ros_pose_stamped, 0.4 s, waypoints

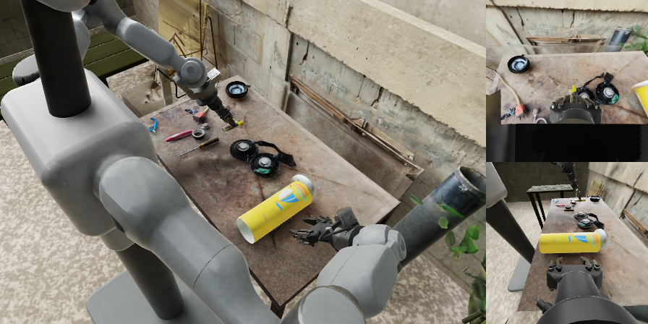R 377 -312 82, 6 71 -71, 100 -8 0, 59. L 504 142 109, 46 -15 -88, -17 -98 8, 22. Camera -75 -571 926, 44 50 -75, 75 -66 0
right_pose: {position: {x: 0.3767, y: -0.3118, z: 0.0823}, orientation: {x: -0.679, y: -0.625, z: -0.282, w: 0.260}}
right_gripper: {position: 0.0591}
left_pose: {position: {x: 0.5042, y: 0.1422, z: 0.1086}, orientation: {x: 0.966, y: -0.075, z: 0.242, w: 0.061}}
left_gripper: {position: 0.0219}

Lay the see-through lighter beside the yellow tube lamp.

right_pose: {position: {x: 0.3767, y: -0.3118, z: 0.0823}, orientation: {x: -0.680, y: -0.625, z: -0.283, w: 0.260}}
right_gripper: {position: 0.0597}
left_pose: {position: {x: 0.4390, y: -0.0006, z: 0.1144}, orientation: {x: 0.965, y: -0.041, z: 0.241, w: 0.099}}
left_gripper: {position: 0.0000}
